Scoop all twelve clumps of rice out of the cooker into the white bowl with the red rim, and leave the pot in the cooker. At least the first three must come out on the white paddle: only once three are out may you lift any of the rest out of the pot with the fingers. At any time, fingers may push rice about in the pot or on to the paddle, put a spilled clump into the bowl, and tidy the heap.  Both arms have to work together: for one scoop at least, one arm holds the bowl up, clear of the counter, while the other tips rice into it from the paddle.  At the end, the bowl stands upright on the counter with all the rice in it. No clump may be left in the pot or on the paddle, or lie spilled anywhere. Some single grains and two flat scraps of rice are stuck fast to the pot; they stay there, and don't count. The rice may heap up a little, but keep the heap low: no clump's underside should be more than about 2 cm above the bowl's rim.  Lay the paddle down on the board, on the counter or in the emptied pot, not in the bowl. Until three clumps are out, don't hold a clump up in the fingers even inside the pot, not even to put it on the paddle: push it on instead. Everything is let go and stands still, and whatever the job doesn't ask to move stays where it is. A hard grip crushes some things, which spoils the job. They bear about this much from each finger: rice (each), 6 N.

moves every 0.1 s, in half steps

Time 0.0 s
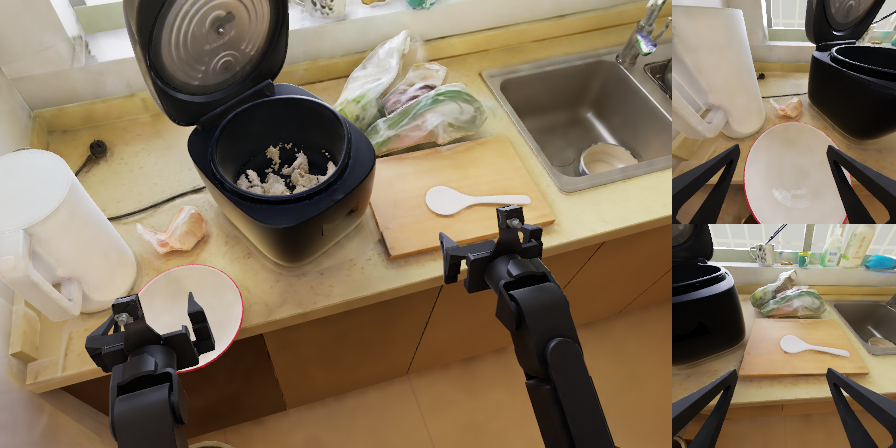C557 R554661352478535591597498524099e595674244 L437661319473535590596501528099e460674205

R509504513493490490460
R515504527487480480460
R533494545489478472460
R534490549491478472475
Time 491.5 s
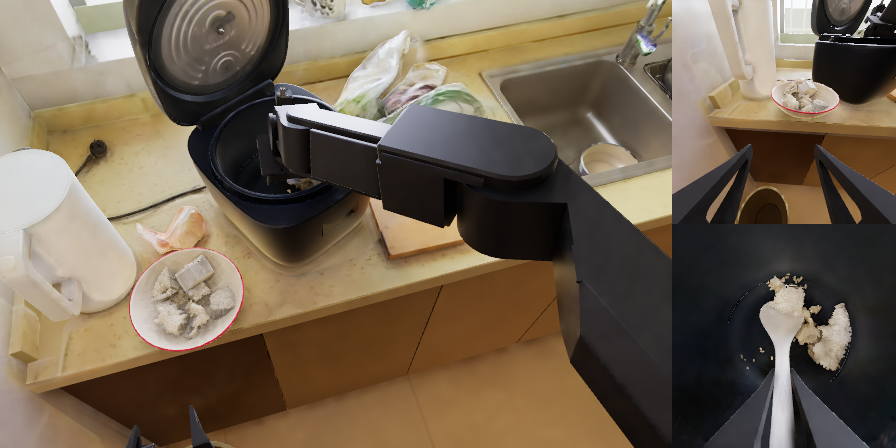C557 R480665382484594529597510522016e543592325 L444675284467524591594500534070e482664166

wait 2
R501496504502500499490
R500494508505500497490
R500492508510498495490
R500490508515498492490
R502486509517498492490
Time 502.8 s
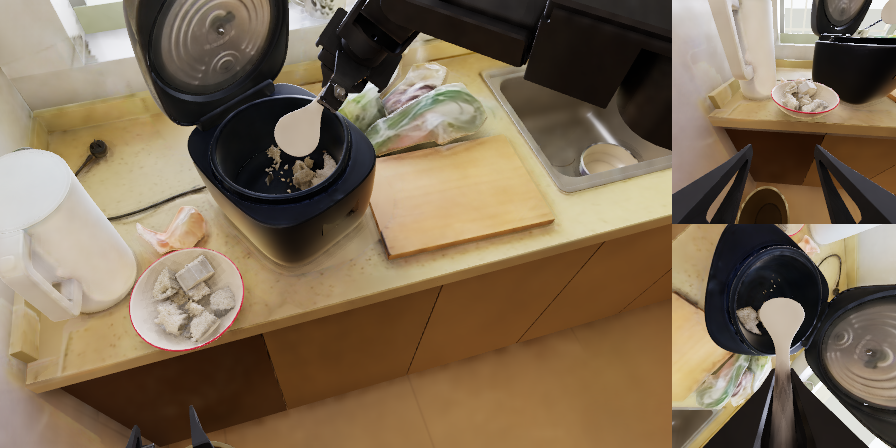C557 R498618385458586528416451525016e573556326 L444675284467524591594500534070e482664166

R488486513525446484490
R486496506523444484490
R487498509523444484490
R489496509521446483490
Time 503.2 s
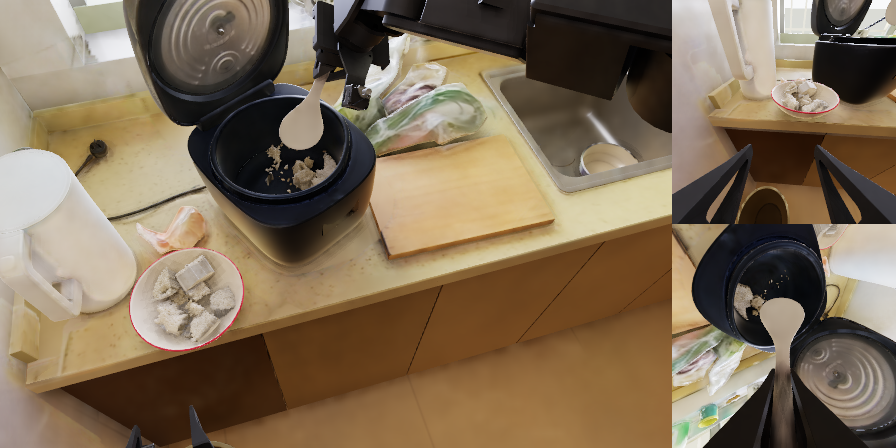C557 R495616387455586525411460479016e570552325 L444675284467524591594500534070e482664166

R490494507521448483490
R492490512523450484490e496512505
R493490510523448486490e498520508
R487498502514448494490
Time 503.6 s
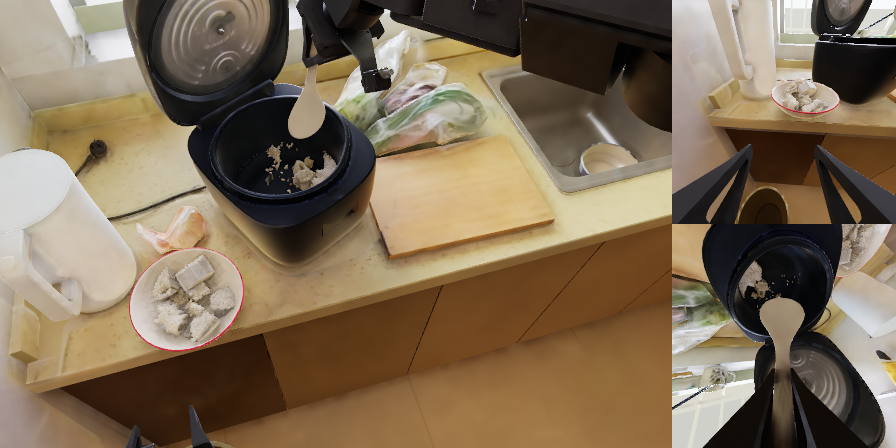C557 R492612389455586524422475442016e568551324 L444675284467524591594500534070e482664166

R500522500514450487490
R500524500515450485490
R496522499515448484490
R501520498514448487490e486536511
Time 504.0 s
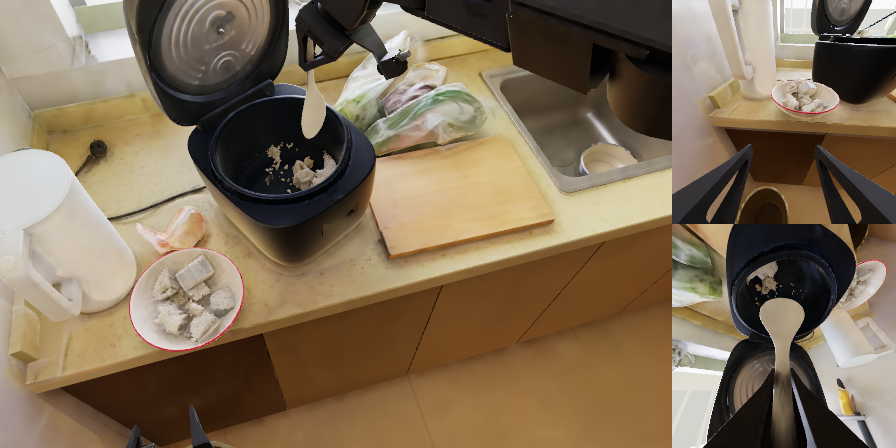C557 R491612387456588516456495410016e564554325 L444675284467524591594500534070e482664166

R507522498514450489490e490538512
R507520496510450495490
R511516499515450492490
R510546503509474498490
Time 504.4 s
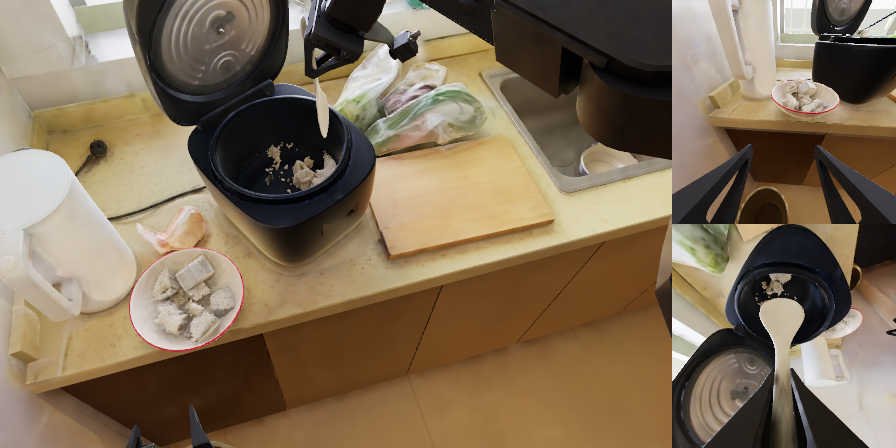C557 R491613386456589510492508401016e561559326 L444675284467524591594500534070e482664166

R519586507
R532618499493502496490
R537624494491502495490
R533606495495500496490e527560516
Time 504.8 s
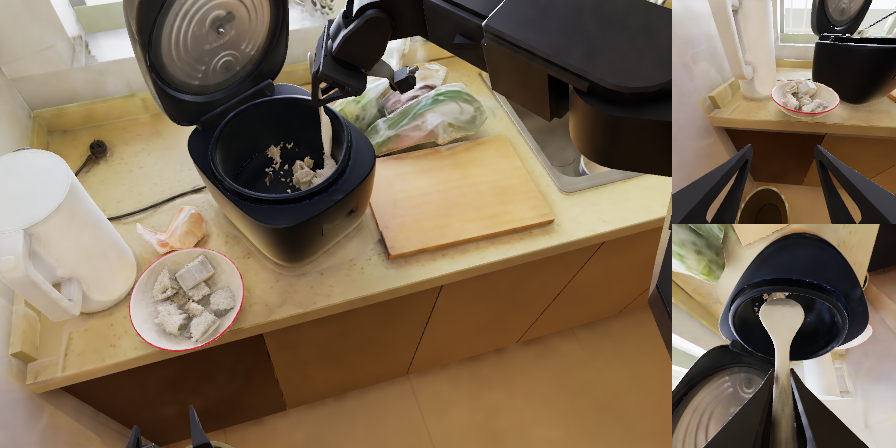C557 R493627387456589511493508401016e561565327 L444675284467524591594500534070e482664166

R524594495e521558514
R513574491493502504490
R514564496494502500490
R511536497
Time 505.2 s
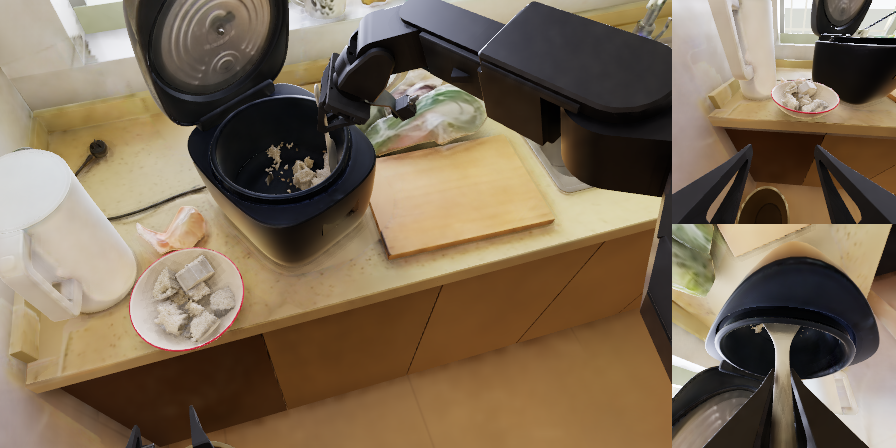C557 R495641386457590509493507400016e563572329 L444675284467524591594500534070e482664166

R511526499
R511516499
R511516499
R509516498
R507516496
R507514498
